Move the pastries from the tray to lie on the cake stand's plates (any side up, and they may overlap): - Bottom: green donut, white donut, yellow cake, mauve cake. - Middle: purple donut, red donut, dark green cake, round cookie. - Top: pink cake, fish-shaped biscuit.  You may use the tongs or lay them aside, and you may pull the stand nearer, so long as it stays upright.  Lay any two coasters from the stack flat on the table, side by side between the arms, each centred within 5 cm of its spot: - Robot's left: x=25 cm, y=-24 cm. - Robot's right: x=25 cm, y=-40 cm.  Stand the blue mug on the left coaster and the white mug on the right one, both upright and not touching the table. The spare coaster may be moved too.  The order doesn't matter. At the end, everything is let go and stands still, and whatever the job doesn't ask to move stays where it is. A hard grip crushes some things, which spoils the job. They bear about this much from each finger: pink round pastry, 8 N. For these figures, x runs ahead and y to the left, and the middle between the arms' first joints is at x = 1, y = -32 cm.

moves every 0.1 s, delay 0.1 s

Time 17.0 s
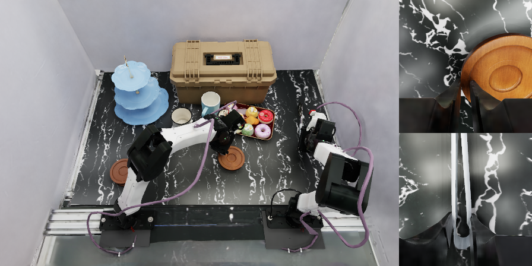C559 R602730377510576564599500485020 L515727367519594528586498449012

L493510497
L493509497
L493509497
L493508497
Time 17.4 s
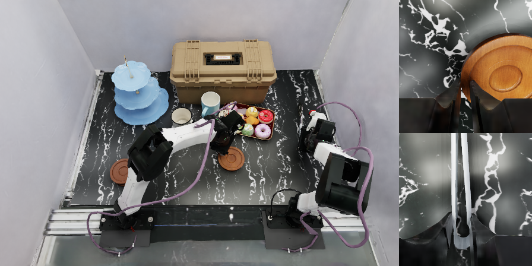C559 R602730377510576564599500485020 L515728367518594528586499449012

L496505499
L498502501
hold
hold
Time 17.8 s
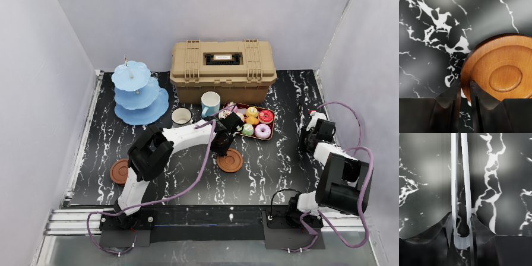C559 R602730377510576564599500485020 L514730366517595527585500448012

hold
R500500500500500500527 L499500500501500500514
R500500500500500500527 L499500500501500500513
R500500500500500500524 L499500500500500500512
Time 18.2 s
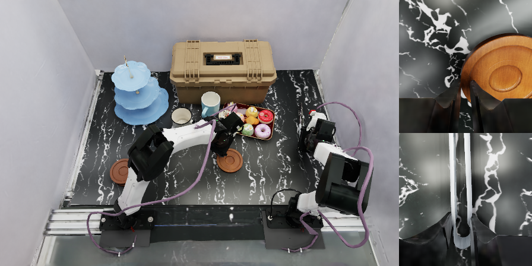C559 R602730377510576564599500485033 L514730366517595527585500448017

hold
hold
hold
hold
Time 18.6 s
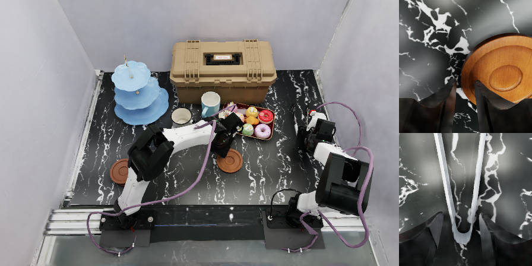C559 R602730377510576564599500485046 L514730366517595527585500448024

R500488500 L498487500
R500477500 L496475499500499500500
R496468500500498500500 L482472496500496500500
R493465498 L469469495501494499500
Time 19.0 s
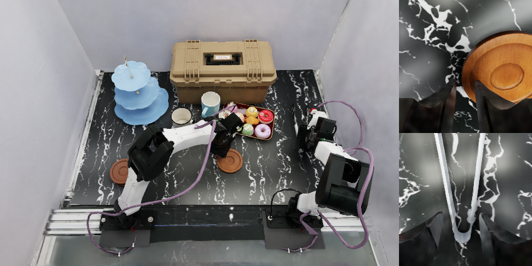C559 R602727378510576565599500485046 L513730365516595526585500448024

R489472495499497500500 L462470495502492498500
R479479493497494501500 L454476495501490499500
R468482494496490501500 L453484495501489499500
R461480496497488501500 L451491493500489500500
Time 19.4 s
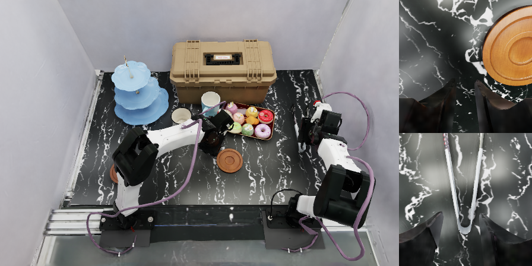C559 R600717379509573567599500487046 L503723363515595528588500452024

R468482496498490501500 L462493494501490499500
R468483496498491501500 L466490497502490498500
R466484497498490501500 L466489498503490497500
R459482499498488500500 L458491496502489497500
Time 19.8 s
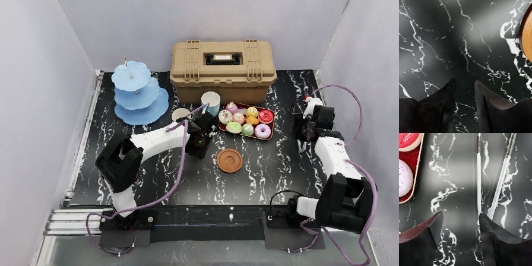C559 R591711380501573568600500498046 L490723360511595528591501458024

R467484498499491500500 L465491498502490497500
R468486498499492500500 L466491498502490497500
R467489497499493500500 L466492497502491498500
R459488499499492499500 L457495494501490499500
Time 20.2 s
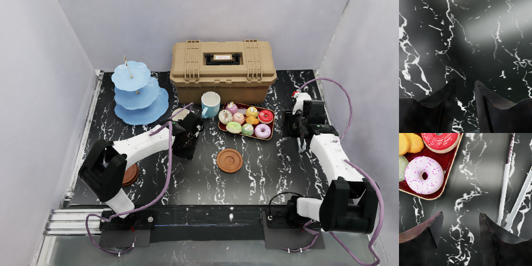C559 R580706382493573568600501509046 L478721359510595530594501467024

R466490499500494499500 L465494495501492498500
R468493500499495499496 L464494495501493499500
R468498500499496499500 L463495493500494499500
R462499502498495499500 L456497489499493500500
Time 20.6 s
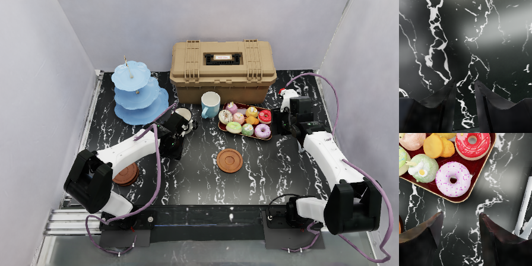C559 R568702383487572568598501518044 L466720358507594532597501476024

R467500501498496499500 L464497490499494499500
R469499503499497499500 L465496488499495499500
R468498503500497499500 L463498487498495499500
R461498504500496499500 L456499485497493500500
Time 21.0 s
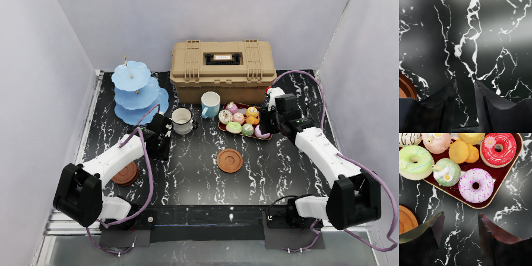C559 R557702384482573567597501525043 L454719356505594535599501484024

R467499504500496499500 L464499486497495500500
R468498505501497499500 L466499485497496500500
R468497507502497499500 L465500484496497499500
R460495508502495499500 L457501482496495499500
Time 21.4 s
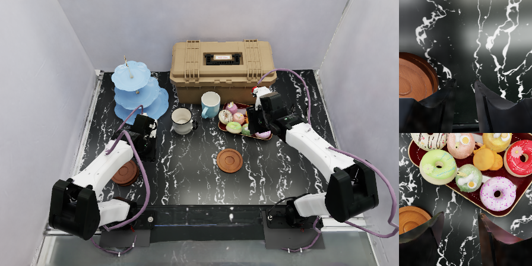C559 R546702384479573564595501531043 L442718354501593536600501493024

R466495507502496500500 L466500485497496499500
R466495508502497500500 L469500484497497498500
R466495507503497500500 L469500484497498498500
R459494508503495500500 L462501483496496497500
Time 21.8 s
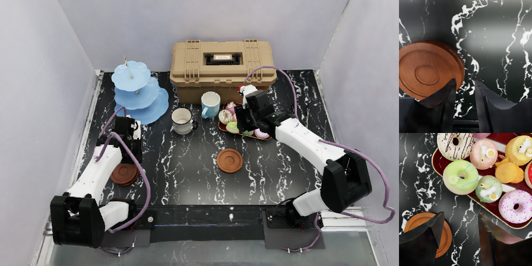C559 R535701386475573563593501536043 L429717352498593536600502501024

R466496506502496499500 L470501485497497498500
R466496507502496499500 L472501486497499497500
R464496508502496499500 L472501486498499497500
R458496507502495500500 L464500485498497497500
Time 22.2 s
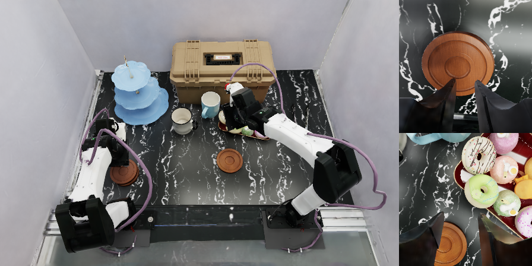C559 R523700388471572563591501542043 L417717349494594534600502510024

R466498504502495499500 L473499488498498497500
R467499503502495499495 L482499492499501497500
R465498505502495499495 L487498495499502496500
R457496507502494499500 L485497497500501496500
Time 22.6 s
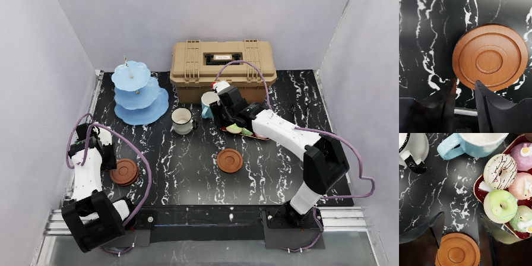C559 R512700390466572561588501547040 L406717345492594532599503516024

R466499503501495499500 L489495499501500497500
R467502501501494499500 L496494502502502497500
R467503501500494498500 L503494504502503497500
R458501504501492498500 L503494504502502497500
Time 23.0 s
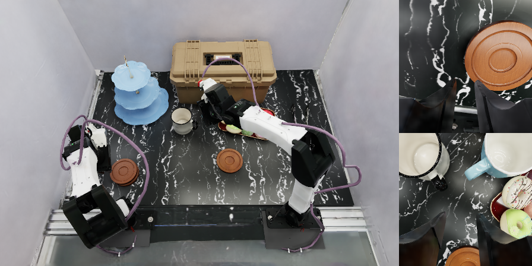C559 R500699392462570560585501553039 L402718343492595531599503517024

R466503500500493498500 L503494504502501497500
R468506497499492497500 L503494504502500497500
R467506497499492497500 L503495503501500497500
R458503500500490498500 L502498501
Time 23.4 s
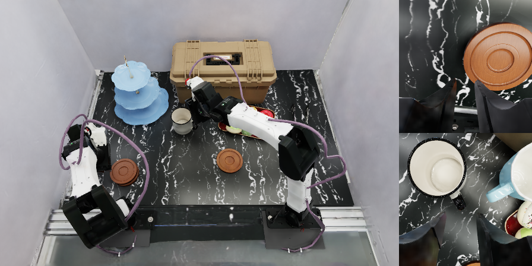C559 R489698395458569559582501557039 L402717344494594533599501515024

R466506496500490497500 L502500499
R468509493499489496500 L501501498
R472508494499490496500
R469504497500490497500
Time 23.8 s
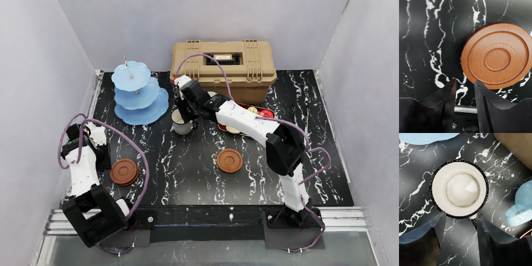C559 R479699396454568557579502561039 L403716344496594532599499515024

R471506495500490497500
R476508492499490496500
R485508491499492496500
R488507492499493496500
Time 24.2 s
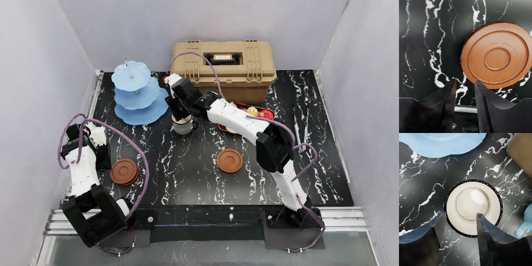C559 R469698398450567555575501566039 L403716344496595532599499515024

R489506492499494496500
R487505493499494497500
R486506492499493497500
R488508490499493496500
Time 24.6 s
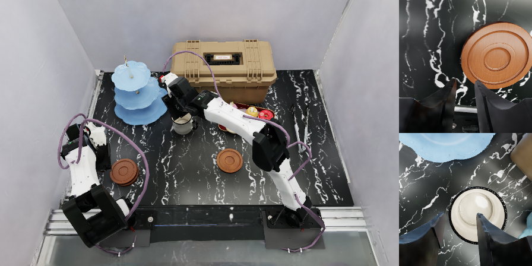C559 R467698399449567554574501567039 L403716344496595532599499515024

R488508491499493496500
R489507491499494496500
R492507491499494497500
R495507490499495497500
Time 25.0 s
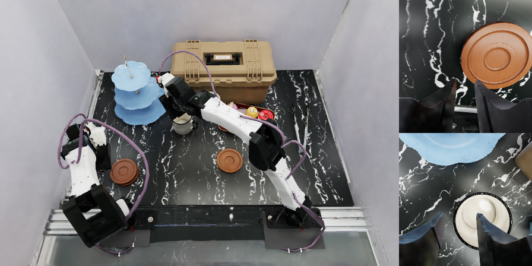C559 R464698399448567553573501569039 L403716344496595532599499515024

R497507490499495497500
R497507490500495496500
R497507490500495496500
R497506491499496497500
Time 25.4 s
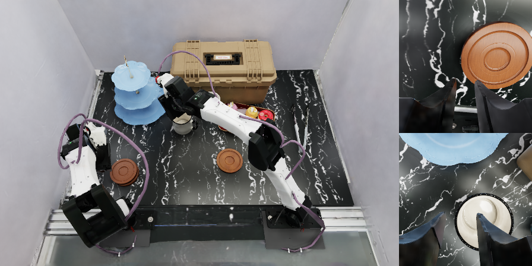C559 R463699399448567552571501570039 L403716344496595532599499515024

R499506493499497498500
R501505497
R502504500
R502504500
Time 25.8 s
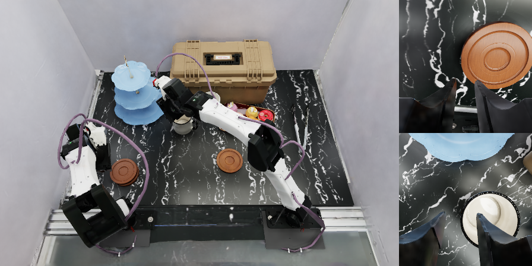C559 R462699397447568550569500573039 L403716344496595532599499515024

R502503501
R502502501
hold
hold
